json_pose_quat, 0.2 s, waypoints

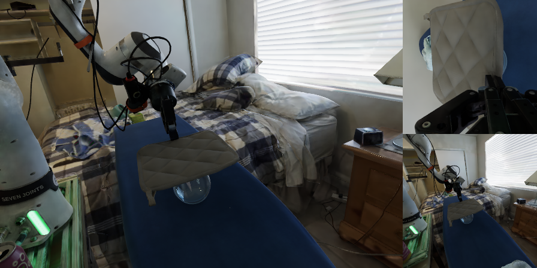R 368 -106 115, -14 -79 -60, 11 59 -80, 6. Camera 201 -654 341, 38 85 -37, 89 -45 -11
{"arm": {"position": [0.368, -0.106, 0.115], "rotation": [0.038, -0.081, -0.892, 0.444], "gripper": 0.006}}

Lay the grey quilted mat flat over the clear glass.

{"arm": {"position": [0.369, -0.104, 0.115], "rotation": [0.039, -0.082, -0.890, 0.447], "gripper": 0.000}}
